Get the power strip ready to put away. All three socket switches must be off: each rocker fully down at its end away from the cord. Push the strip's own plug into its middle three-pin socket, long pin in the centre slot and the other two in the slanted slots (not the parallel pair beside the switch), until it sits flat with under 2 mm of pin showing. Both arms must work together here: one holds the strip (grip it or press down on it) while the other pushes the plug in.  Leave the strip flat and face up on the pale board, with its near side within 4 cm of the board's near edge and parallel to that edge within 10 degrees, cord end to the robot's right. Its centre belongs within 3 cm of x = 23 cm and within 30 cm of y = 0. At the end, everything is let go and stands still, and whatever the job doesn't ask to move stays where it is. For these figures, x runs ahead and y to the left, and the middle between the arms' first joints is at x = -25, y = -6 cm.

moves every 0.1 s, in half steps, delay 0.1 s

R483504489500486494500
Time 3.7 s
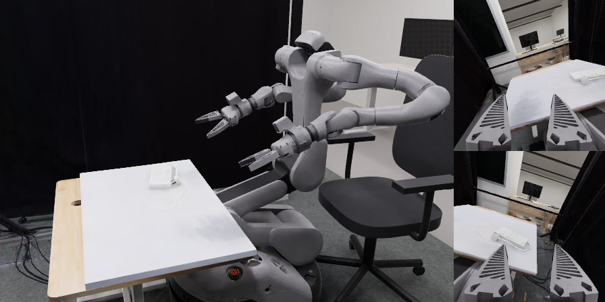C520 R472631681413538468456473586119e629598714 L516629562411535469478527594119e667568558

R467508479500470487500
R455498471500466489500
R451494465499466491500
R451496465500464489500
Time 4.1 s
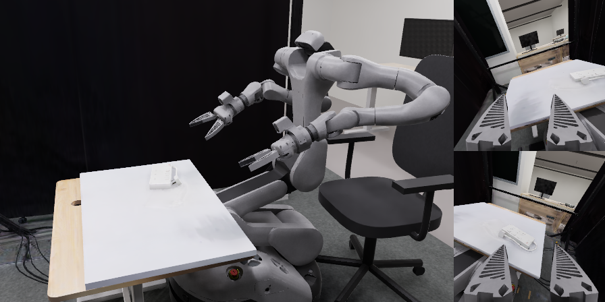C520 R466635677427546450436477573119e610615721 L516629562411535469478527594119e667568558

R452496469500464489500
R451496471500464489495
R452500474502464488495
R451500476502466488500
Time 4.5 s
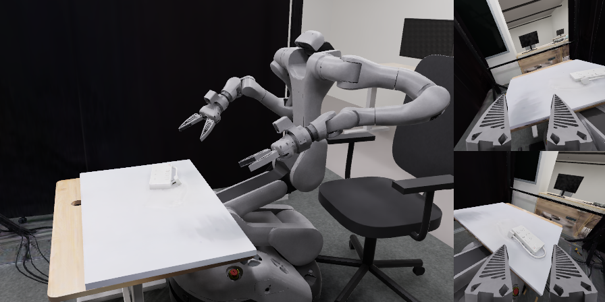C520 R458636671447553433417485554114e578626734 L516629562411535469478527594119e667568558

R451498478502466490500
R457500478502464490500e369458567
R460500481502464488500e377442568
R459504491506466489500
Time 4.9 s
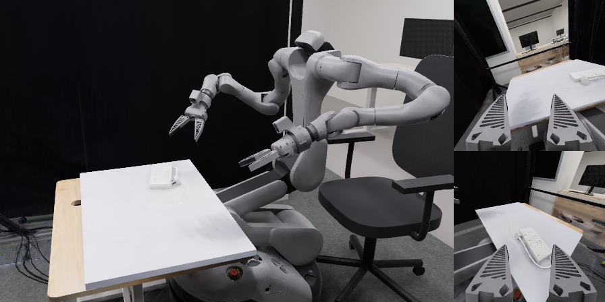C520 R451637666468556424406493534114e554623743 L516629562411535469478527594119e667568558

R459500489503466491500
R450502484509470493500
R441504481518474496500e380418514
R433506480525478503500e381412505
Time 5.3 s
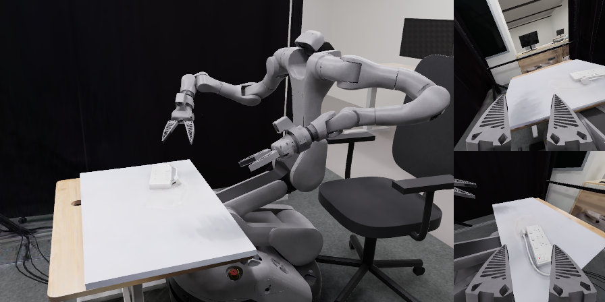C520 R445643659496564423400503508114e529611746 L516629562411535469478527594119e667568558

R418506491529484508500
R438488490516492508500
R448484485515490506495
R463512484519486501495e437456468
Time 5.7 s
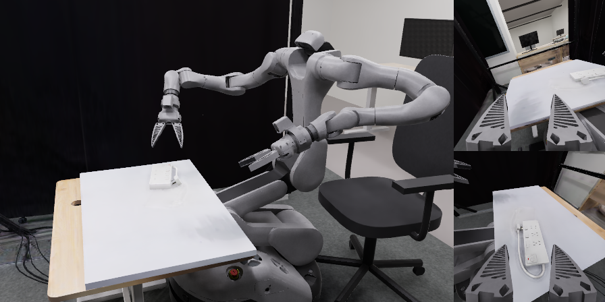C520 R436648658502576435400501498111e512600743 L516629562411535469478527594119e667568558

R455496483515488506500e442452472
R463482491508496507500
R471486492507496505500
R479506492510494502500
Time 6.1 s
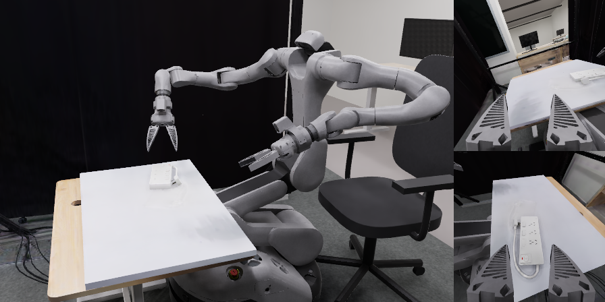C520 R430650656505582442400501492109e503593738 L516629562411535469478527594119e667568558

R478500490509494503500
R480494491508494503500
R486498493506496502500
R486492493504496501500
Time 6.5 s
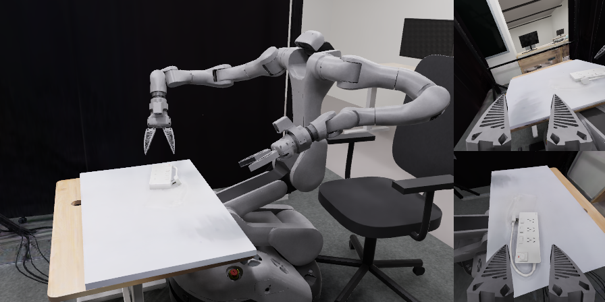C520 R427651655506585448401500488109e499590735 L516629562411535469478527594119e667568558

R492500493e484476492
R489496490502496501500
R483494494506496502500
R493498495
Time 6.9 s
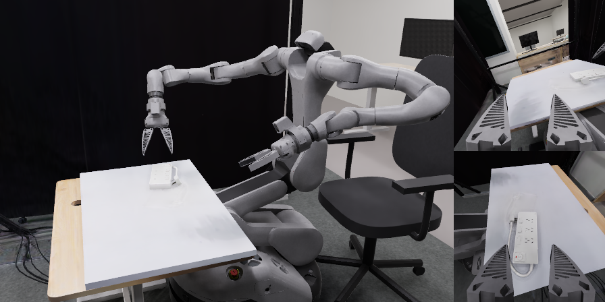C520 R426652654508587451401501486109e496586733 L516629562411535469478527594119e667568558

R497496497e495484507
R500500500e498486510
R492490499
R496494499
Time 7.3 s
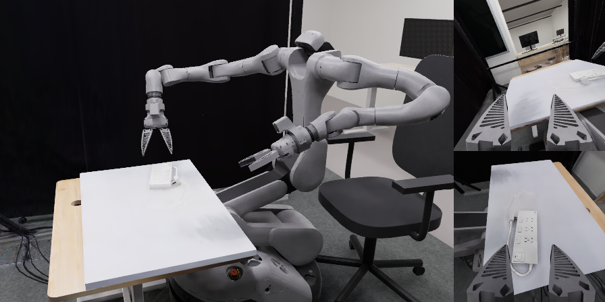C520 R425652653508587452401501485109e495584732 L516629562411535469478527594119e667568558

hold
hold
hold
R515506488508502501469
R530514477518504502469
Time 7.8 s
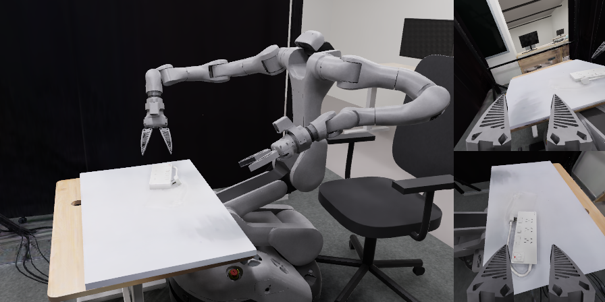C520 R427652652508588453401501486091e494584732 L516629562411535469478527594119e667568558

R536516473522504504460
R534514470522504504474e483476487
R531512473522502504460e480468480
R519494473519502507471
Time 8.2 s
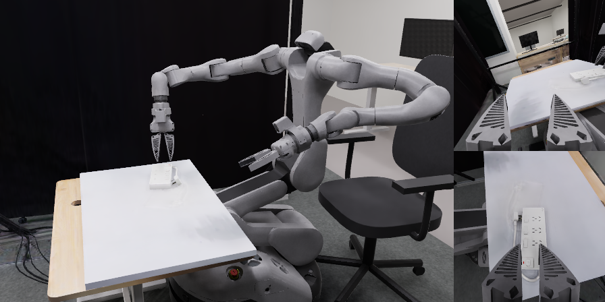C520 R435657648506595468401502489030e493582730 L516629562411535469478527594119e667568558

R508492479511502506487
R504506484506500502485
R502518488504500501485e493486491
R502518490e493482495
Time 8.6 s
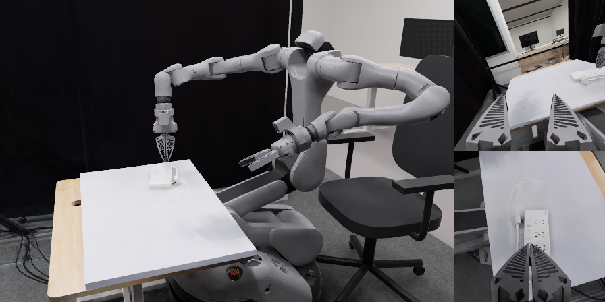C520 R438660645505596474401502489000e490580726 L516629562411535469478527594119e667568558

R495504490
R497504490
R505510493
R506512496503502499500
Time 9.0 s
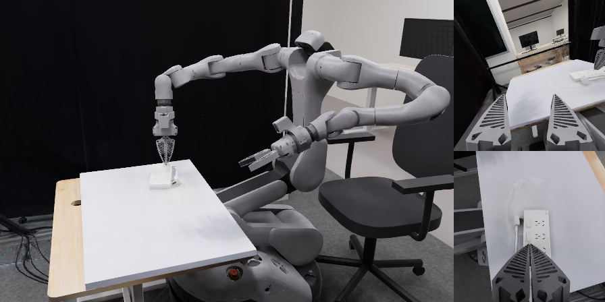C520 R437660643503596473401500489000e490578725 L516629562411535469478527594119e667568558

R506512496e493486495
R504512495e494484498
R492498493
R498498495
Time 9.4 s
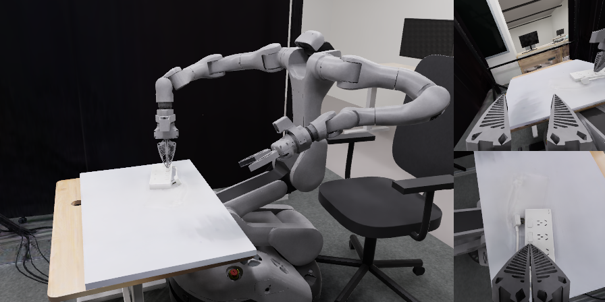C520 R438662642503597474400501490000e489577725 L516629562411535469478527594119e667568558

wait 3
R500504500
R500508500
R501508498
R503510499
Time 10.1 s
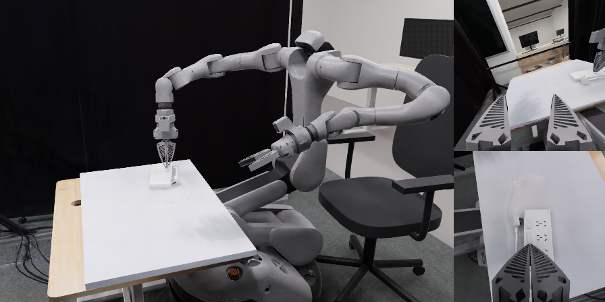C520 R437663642503597474400501490000e489577725 L516629562411535469478527594119e667568558

R502510501
R502508501
R502508501e497490501
R502508501e497488501
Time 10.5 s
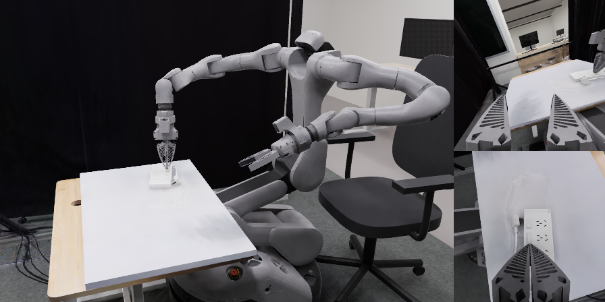C520 R439666642504597475401502490000e489577725 L516629562411535469478527594119e667568558

R492498499
R496502501
R498504499
R500506500
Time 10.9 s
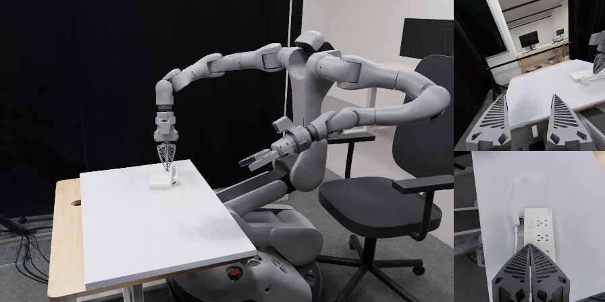C520 R437665642503597474400501490000e489576725 L516629562411535469478527594119e667568558

R502508501
R502508501
R500500500
R500500500
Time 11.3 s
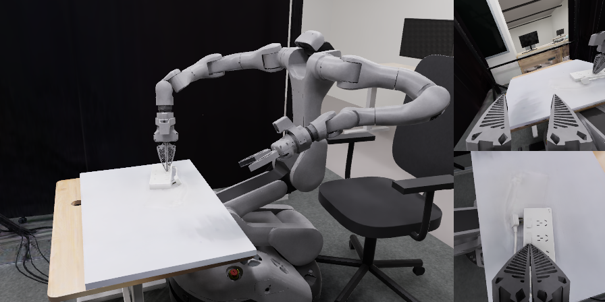C520 R437666642503597474400501490000e489576725 L516629562411535469478527594119e667568558

hold
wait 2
R494482504500500500526
R489464507500500500526
R475470510499500502540
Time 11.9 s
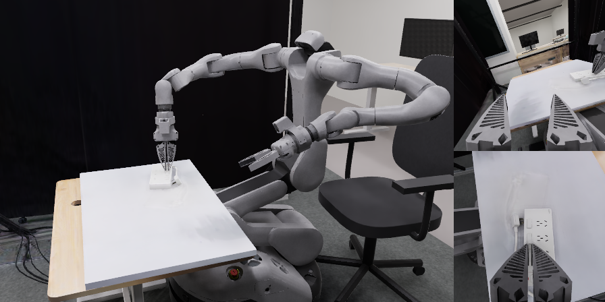C520 R437663642504596474401501490023e489576724 L516629562411535469478527594119e667568558

R467486515499500502540
R469508516502500501540
R474520514502500501540
R487514506499500502532
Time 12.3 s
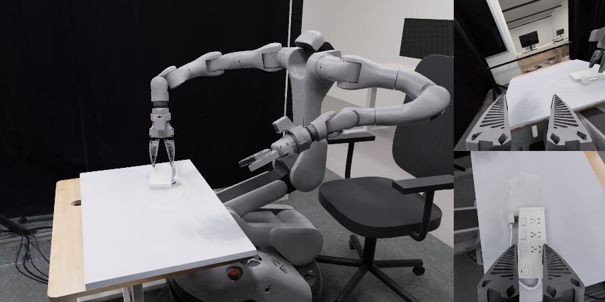C520 R431663644504596474400501490082e488574724 L516629562411535469478527594119e667568558

R496518505500500500522
R497520503502500501510e500496500
R497520501e498496499
R493508495
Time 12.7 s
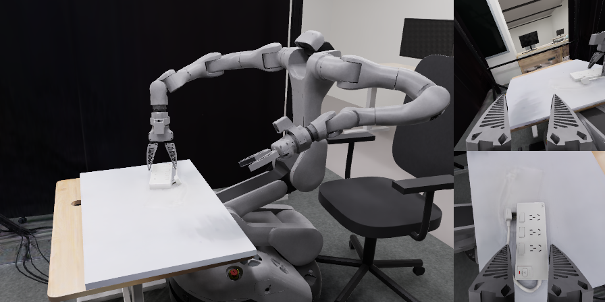C520 R431667645504597475401501490103e488575723 L516629562411535469478527594119e667568558

R494508498
R500510500
R502512501
R503514499
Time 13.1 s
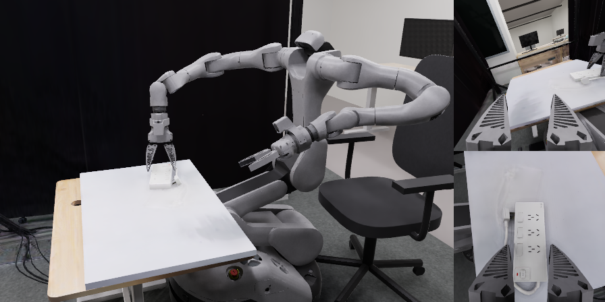C520 R431668645503597475400501490103e488575723 L516629562411535469478527594119e667568558

R500514500
R500510500
R500506500500500500495
R500502500500500500495
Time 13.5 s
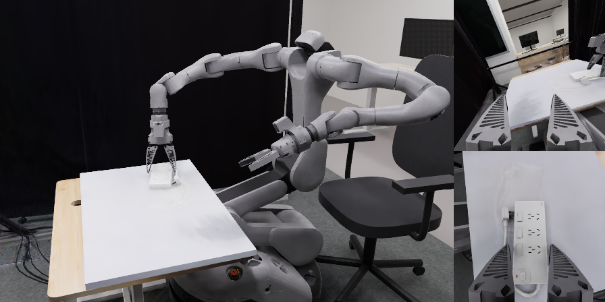C520 R431669645503597475401501490101e488576723 L516629562411535469478527594119e667568558

R500502500500500500490
R500502500500500500490
R500502500500500500490
R500500500500500500490
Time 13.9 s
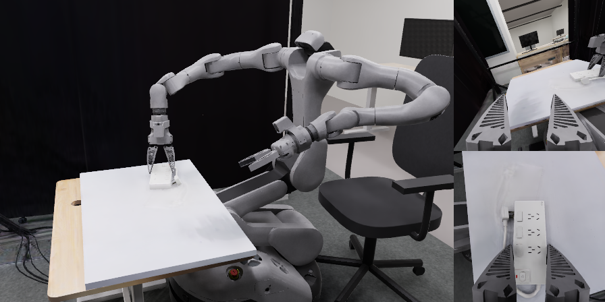C520 R431670645503597475400501490088e488576723 L516629562411535469478527594119e667568558

R502500501500500500490
R502500501500500500495
R502500501500500500495
R500500500500500500495
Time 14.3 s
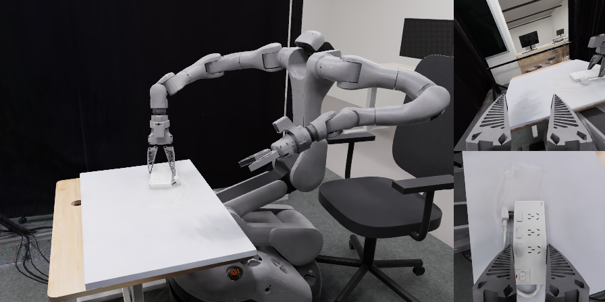C520 R431670645503597475401501490087e488576723 L516629562411535469478527594119e667568558

R500500500500500500505
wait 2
R500494500
R500486500
R507486494500498500500
R511488487498494499500
R526492471498486499500
